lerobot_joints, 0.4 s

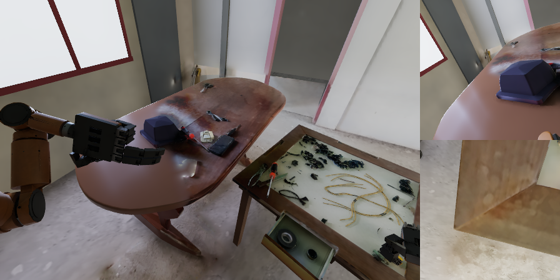R joints 63 -60 38 98 -64 -110 -66, 363 -686 36, -12 -9 -99, -27 96 -6, 54, tips -96 -74 149, -107 -130 155, -82 -146 151, -37 -90 42, -19 -109 35. L joints -111 -68 -134 95 -97 -118 -51, 630 314 305, 85 0 -53, 16 -95 27, 151, tips -94 46 167, -183 208 115, -160 232 110, -37 91 42, -19 109 35. Torso joints 500. Base. Camera 91 -2 739, 80 0 -60, 2 -100 1
{"right_j1.pos": 63.2, "right_j2.pos": -59.8, "right_j3.pos": 38.1, "right_j4.pos": 97.8, "right_j5.pos": -64.1, "right_j6.pos": -109.6, "right_j7.pos": -66.0, "right_grip.pos": 36, "right_thumb_x.pos": -95.6, "right_thumb_y.pos": -74.1, "right_thumb_z.pos": 148.9, "right_index_x.pos": -107.2, "right_index_y.pos": -130.2, "right_index_z.pos": 155.1, "right_middle_x.pos": -81.5, "right_middle_y.pos": -145.8, "right_middle_z.pos": 151.1, "right_ring_x.pos": -37.2, "right_ring_y.pos": -90.3, "right_ring_z.pos": 42.2, "right_little_x.pos": -18.7, "right_little_y.pos": -108.9, "right_little_z.pos": 35.2, "left_j1.pos": -111.0, "left_j2.pos": -67.9, "left_j3.pos": -134.0, "left_j4.pos": 95.1, "left_j5.pos": -96.8, "left_j6.pos": -117.7, "left_j7.pos": -51.1, "left_grip.pos": 100, "left_thumb_x.pos": -94.2, "left_thumb_y.pos": 46.0, "left_thumb_z.pos": 166.9, "left_index_x.pos": -183.4, "left_index_y.pos": 207.8, "left_index_z.pos": 114.9, "left_middle_x.pos": -160.3, "left_middle_y.pos": 232.3, "left_middle_z.pos": 110.2, "left_ring_x.pos": -37.1, "left_ring_y.pos": 90.6, "left_ring_z.pos": 42.0, "left_little_x.pos": -18.7, "left_little_y.pos": 109.4, "left_little_z.pos": 34.6, "t1.pos": 500.1, "forward.pos": 0.0, "left.pos": 0.0, "turn_left.pos": 0.0}

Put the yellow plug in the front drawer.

{"right_j1.pos": 64.5, "right_j2.pos": -61.0, "right_j3.pos": 37.7, "right_j4.pos": 93.8, "right_j5.pos": -63.4, "right_j6.pos": -108.6, "right_j7.pos": -64.0, "right_grip.pos": 36, "right_thumb_x.pos": -95.3, "right_thumb_y.pos": -73.9, "right_thumb_z.pos": 149.1, "right_index_x.pos": -107.3, "right_index_y.pos": -129.8, "right_index_z.pos": 153.5, "right_middle_x.pos": -81.1, "right_middle_y.pos": -145.2, "right_middle_z.pos": 151.1, "right_ring_x.pos": -37.6, "right_ring_y.pos": -90.6, "right_ring_z.pos": 41.6, "right_little_x.pos": -18.8, "right_little_y.pos": -109.0, "right_little_z.pos": 35.0, "left_j1.pos": -111.0, "left_j2.pos": -67.9, "left_j3.pos": -134.0, "left_j4.pos": 95.1, "left_j5.pos": -96.8, "left_j6.pos": -117.7, "left_j7.pos": -51.1, "left_grip.pos": 100, "left_thumb_x.pos": -94.1, "left_thumb_y.pos": 46.1, "left_thumb_z.pos": 166.8, "left_index_x.pos": -182.9, "left_index_y.pos": 207.5, "left_index_z.pos": 115.5, "left_middle_x.pos": -160.1, "left_middle_y.pos": 232.1, "left_middle_z.pos": 110.5, "left_ring_x.pos": -37.3, "left_ring_y.pos": 90.7, "left_ring_z.pos": 41.8, "left_little_x.pos": -18.8, "left_little_y.pos": 109.5, "left_little_z.pos": 34.6, "t1.pos": 500.1, "forward.pos": 0.0, "left.pos": 0.0, "turn_left.pos": 0.0}
